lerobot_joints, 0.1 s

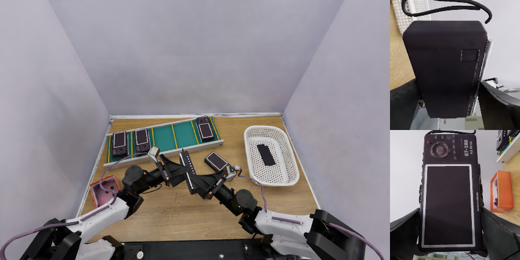R joints 50 68 13 63 6 86, 212 -16 231, 70 70 12, 11 6 -99, 79. L joints -32 74 27 47 31 -83, 246 15 237, 46 -89 0, -11 -6 99, 76. Camera -66 -8 887, 62 -3 -78, -5 -100 -1
{"right_j1.pos": 50.4, "right_j2.pos": 68.3, "right_j3.pos": 12.9, "right_j4.pos": 62.7, "right_j5.pos": 5.8, "right_j6.pos": 86.2, "right_grip.pos": 92, "left_j1.pos": -31.7, "left_j2.pos": 74.3, "left_j3.pos": 27.3, "left_j4.pos": 47.4, "left_j5.pos": 31.2, "left_j6.pos": -83.3, "left_grip.pos": 88}

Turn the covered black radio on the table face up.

{"right_j1.pos": 50.4, "right_j2.pos": 68.3, "right_j3.pos": 12.9, "right_j4.pos": 62.7, "right_j5.pos": 5.8, "right_j6.pos": 86.2, "right_grip.pos": 71, "left_j1.pos": -31.7, "left_j2.pos": 74.3, "left_j3.pos": 27.3, "left_j4.pos": 47.4, "left_j5.pos": 31.2, "left_j6.pos": -83.3, "left_grip.pos": 70}
